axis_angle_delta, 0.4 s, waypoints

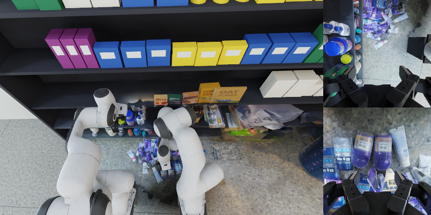R 216 -59 -117, 4 -3 -100, -20 98 -4, 68. L 334 231 319, 2 -2 -100, -100 -3 -2, 85. Camera -165 -40 1250, 56 0 -83, -1 -100 0

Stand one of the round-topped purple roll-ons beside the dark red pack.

right position: -2.4 0.9 -4.1; rotation: -0.07 0.99 0.12 13.9; gripper: 6.8
